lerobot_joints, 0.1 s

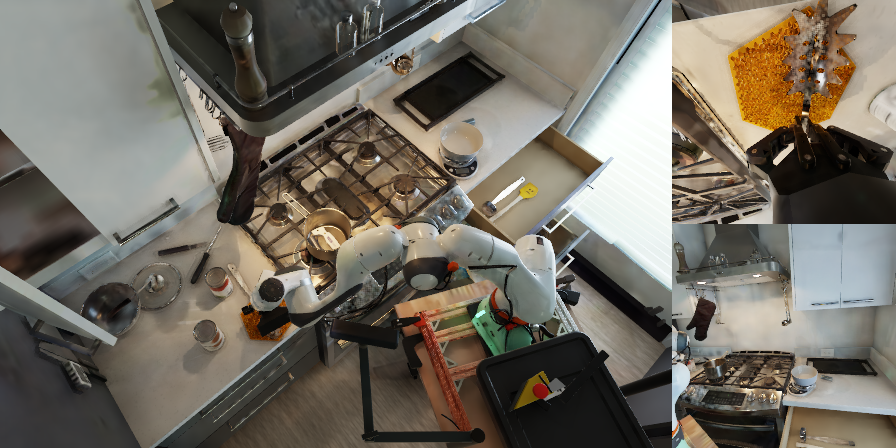R joints 63 63 17 -68 -41 141 81, 245 783 27, 25 22 -94, -31 94 13, 12. Camera -319 645 1517, 48 -12 -87, -25 -97 0
{"j1.pos": 63.1, "j2.pos": 62.7, "j3.pos": 16.7, "j4.pos": -67.6, "j5.pos": -40.9, "j6.pos": 141.2, "j7.pos": 80.6, "grip.pos": 13}

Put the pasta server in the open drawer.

{"j1.pos": 63.0, "j2.pos": 62.7, "j3.pos": 16.6, "j4.pos": -68.0, "j5.pos": -41.0, "j6.pos": 142.5, "j7.pos": 79.9, "grip.pos": 0}
